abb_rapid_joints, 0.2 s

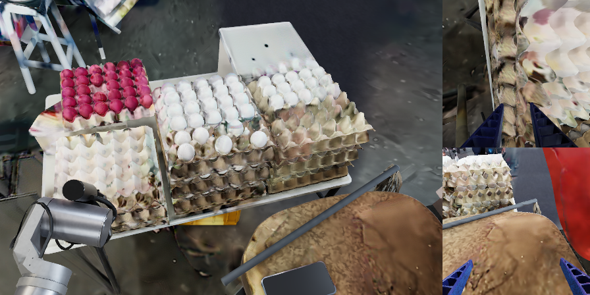R joints 42 -55 -7 -133 -23 2 -65, 334 -318 272, 92 26 -29, 26 -97 -3, 103. L joints -18 59 -3 -80 50 65 -24, 453 510 161, 42 17 -89, 82 34 45, 34. Camera 126 224 953, 60 2 -80, 12 -99 6
T_ROB_R: MoveAbsJ [42.4,-54.5,-6.9,-133.0,-22.9,1.7,-64.9], vmax, fine, tool0;
T_ROB_R: g_MoveTo 103.4;
T_ROB_L: MoveAbsJ [-18.2,58.8,-2.8,-80.1,50.4,64.7,-23.5], vmax, fine, tool0;
T_ROB_L: g_MoveTo 33.6;

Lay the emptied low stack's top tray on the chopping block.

T_ROB_L: MoveAbsJ [-18.1,58.6,-3.0,-80.1,50.2,64.4,-23.3], vmax, fine, tool0;
T_ROB_L: g_MoveTo 32.4;
